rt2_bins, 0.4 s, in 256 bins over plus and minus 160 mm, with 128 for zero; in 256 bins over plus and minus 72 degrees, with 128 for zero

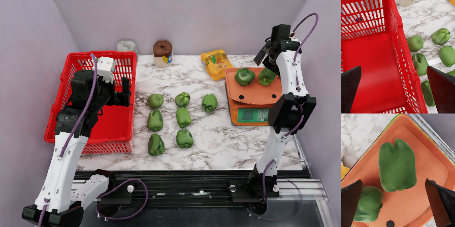R 496 -418 207, 45 -43 -79, -71 -70 -2, 103. L 291 245 338, 88 -20 -44, -22 -98 0, 104. Camera -159 45 959, 49 0 -87, 0 -100 0

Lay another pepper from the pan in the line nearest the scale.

0 128 121 99 128 131 127 0 128 128 128 128 128 128 0
